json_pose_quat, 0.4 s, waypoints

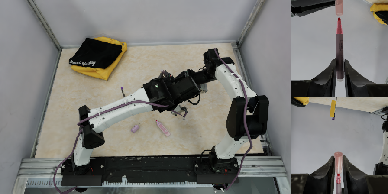R 322 -124 216, 7 80 -60, -99 -3 -16, 12. L 293 -78 313, 79 -8 -61, -22 89 -40, 11. Camera -162 -26 962, 49 4 -87, 0 -100 -4
{"right": {"position": [0.322, -0.124, 0.216], "rotation": [0.357, -0.666, 0.596, 0.269], "gripper": 0.012}, "left": {"position": [0.293, -0.078, 0.313], "rotation": [0.419, -0.192, 0.877, -0.137], "gripper": 0.011}}

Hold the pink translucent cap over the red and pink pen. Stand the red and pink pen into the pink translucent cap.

{"right": {"position": [0.321, -0.122, 0.220], "rotation": [0.357, -0.664, 0.599, 0.269], "gripper": 0.000}, "left": {"gripper": 0.000}}
